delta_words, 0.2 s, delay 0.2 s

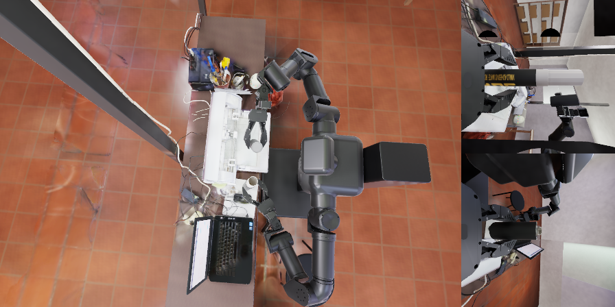R 113 972 242, -8 38 -92, -100 -4 7, 48. L 96 1134 88, -59 0 81, 81 0 59, 71. Camera 1367, 0 98 21, 100 0 0

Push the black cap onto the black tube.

R left 4 up 67 near 91 tipnear 18 cw 1 close 42 L right 0 tipaway 0 close 67
